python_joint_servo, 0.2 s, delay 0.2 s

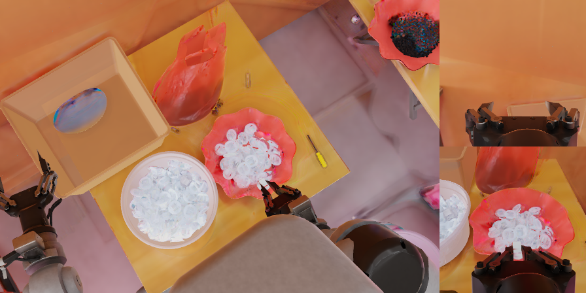R joints -121 68 23 127 22 -17 23, 226 -236 101, 70 -4 -71, -6 -100 0, 14. L joints 75 -73 -26 -117 -17 24 -1, 539 187 287, 95 -19 -25, -19 -98 1, 88. Camera 96 -15 1394, 20 -14 -97, -57 -82 0
right.servo_j([-2.107, 1.184, 0.397, 2.209, 0.392, -0.291, 0.393])
right.gripper.move(0.014)
left.servo_j([1.314, -1.279, -0.446, -2.042, -0.293, 0.421, -0.013])
left.gripper.move(0.088)

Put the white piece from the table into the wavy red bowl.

right.servo_j([-1.988, 1.196, 0.468, 2.156, 0.470, -0.358, 0.386])
right.gripper.move(0.000)
